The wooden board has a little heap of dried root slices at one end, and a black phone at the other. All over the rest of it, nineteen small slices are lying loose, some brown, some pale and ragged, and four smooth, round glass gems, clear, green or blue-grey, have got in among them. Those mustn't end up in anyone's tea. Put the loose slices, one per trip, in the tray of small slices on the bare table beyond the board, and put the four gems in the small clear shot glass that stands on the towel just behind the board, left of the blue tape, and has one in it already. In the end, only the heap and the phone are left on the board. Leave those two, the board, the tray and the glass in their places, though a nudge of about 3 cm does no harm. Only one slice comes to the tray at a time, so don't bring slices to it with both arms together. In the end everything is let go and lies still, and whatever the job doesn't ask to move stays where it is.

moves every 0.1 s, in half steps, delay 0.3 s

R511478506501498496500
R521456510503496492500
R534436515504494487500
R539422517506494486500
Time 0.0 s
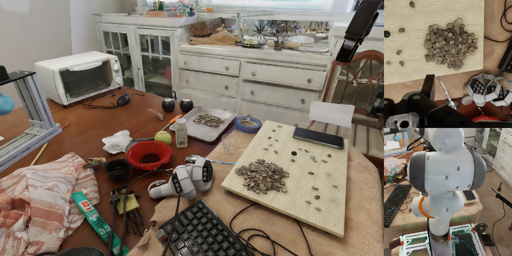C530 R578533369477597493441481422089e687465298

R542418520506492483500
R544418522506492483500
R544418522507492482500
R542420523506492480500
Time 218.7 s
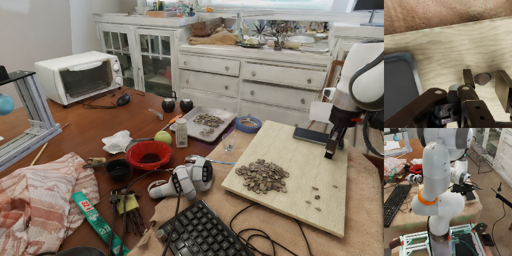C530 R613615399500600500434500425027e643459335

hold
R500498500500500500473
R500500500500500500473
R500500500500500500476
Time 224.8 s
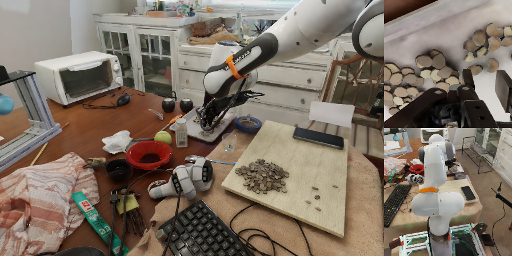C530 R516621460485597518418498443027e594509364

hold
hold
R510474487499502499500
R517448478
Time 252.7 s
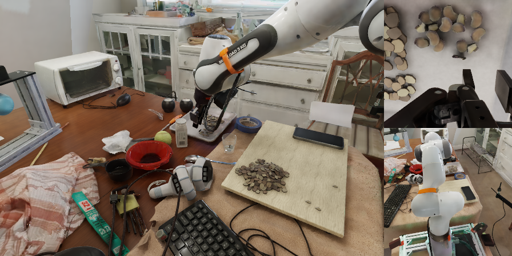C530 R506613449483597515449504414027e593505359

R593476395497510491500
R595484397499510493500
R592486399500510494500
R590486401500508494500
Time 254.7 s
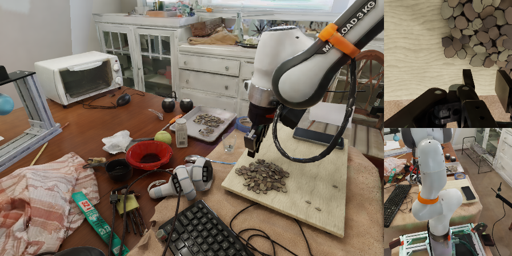C530 R549605388498600504439502420027e621464332

R572486405500508503500
R569486405499506504500
R568486403499506504500
R566486402499506504500
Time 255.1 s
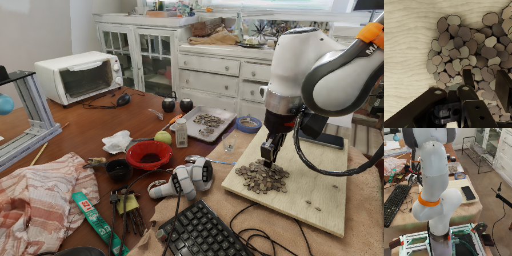C530 R558605376501600502437502422027e630460328

R563496405500508506500
R558504410500506506500
R546506427500506506500
R533516445501504507500
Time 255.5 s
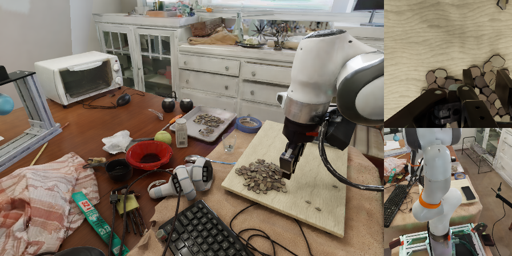C530 R567605365503600500435502424027e639458326

R520524461501504507500
R513528470501502507500
R509528475503502506500
R506528477503502506500
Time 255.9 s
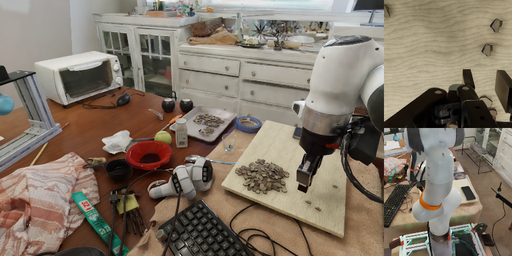C530 R573607356503600499434501425027e644457324

R506526480
R504526482
R503524483
R502524482
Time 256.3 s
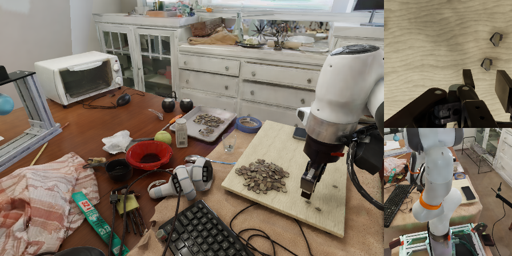C530 R575610354502600500434501425027e643457324

R500520483
R500514483
R500510486
R499506487
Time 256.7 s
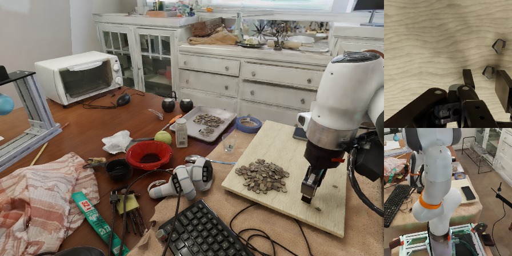C530 R575613353502600500434501425027e640458325

R499504487
R499502487
R500502489
R503500492
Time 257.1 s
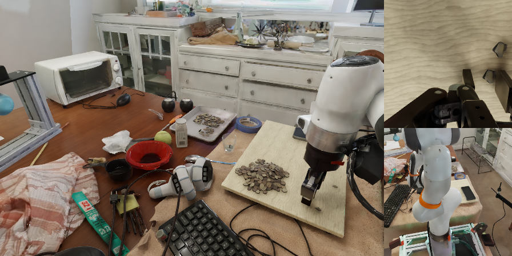C530 R575615353502600500434501425027e638458325

R503500494
R504500496
R504500496
R503500497
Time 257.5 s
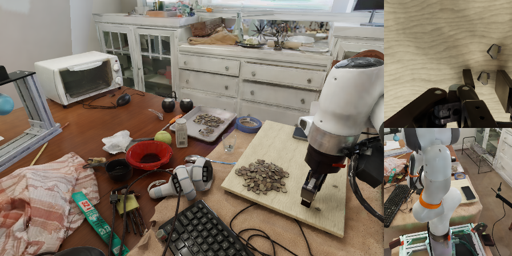C530 R575615352500600501434500425027e638458325

R503500497
R503500497
R503500497
R503500497
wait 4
R503500500499500499473
R503500500499500499473
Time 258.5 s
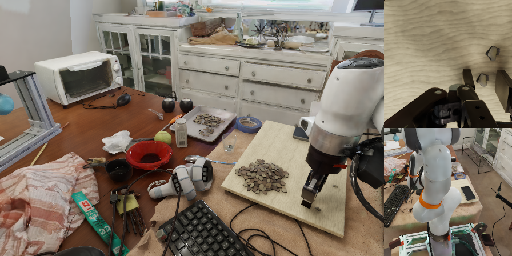C530 R575615351500600501433500425027e638458325

R503500500499500499476
R501502501499500499485
R501502504500500497493
R501502504500498497493
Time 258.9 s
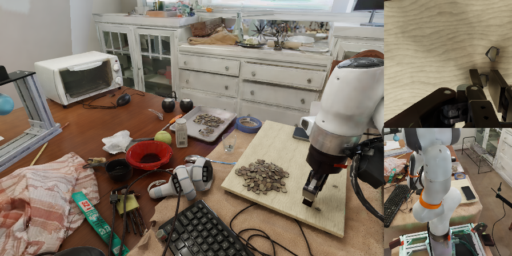C530 R575615351499600500433500426011e638458325

R501502504500498497493
hold
hold
hold
hold
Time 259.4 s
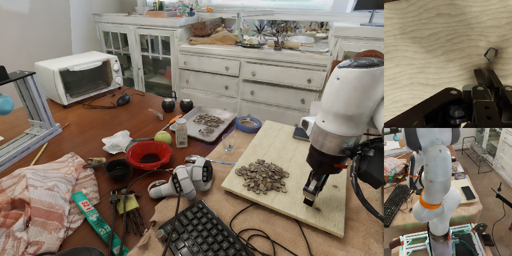C530 R575615351500600500433500426007e638458325

hold
R499502504
R499502504
R499502504
